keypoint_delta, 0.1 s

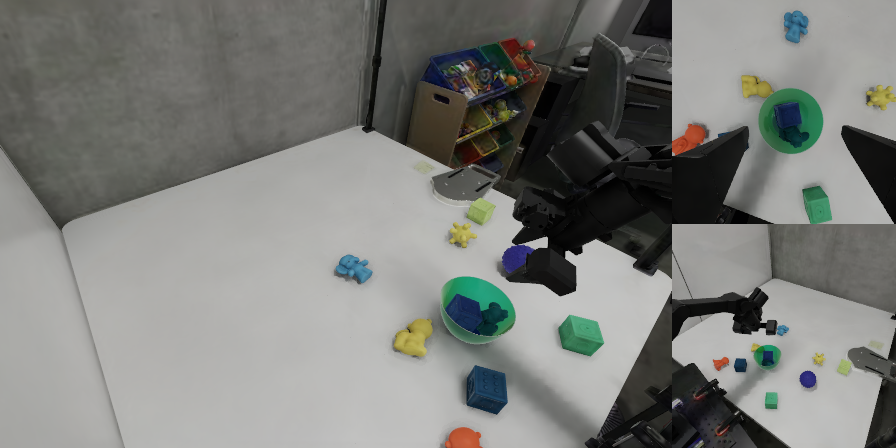R 315 393 382, -34 90 26, 45 -9 89, 85. Camera 644, 2 65 76, 100 -3 0

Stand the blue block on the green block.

R488561529520504473499511483
